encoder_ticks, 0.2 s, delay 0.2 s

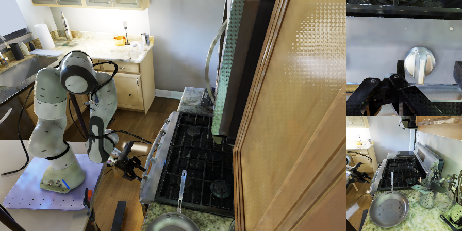R joints 11 21 8 -166 -151 119 0, 367 32 38, 78 -18 -60, -20 -98 3, 60. Camera 545 -633 1000, 0 78 -63, 100 1 0
2172,2284,2134,155,335,3406,2052,60

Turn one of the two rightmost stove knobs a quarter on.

2178,2353,2134,185,320,3349,2089,60
